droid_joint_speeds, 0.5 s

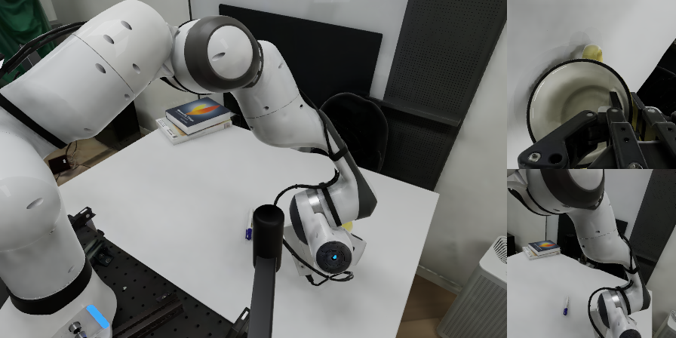R joints -13 63 -22 -104 121 117 -89, 595 -250 81, 75 33 -57, 29 62 73, 11. Camera -97 -462 809, 66 44 -60, 55 -83 0

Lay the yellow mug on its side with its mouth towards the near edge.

[0.00, 0.01, -0.01, 0.01, -0.01, -0.01, 0.01, 1.00]
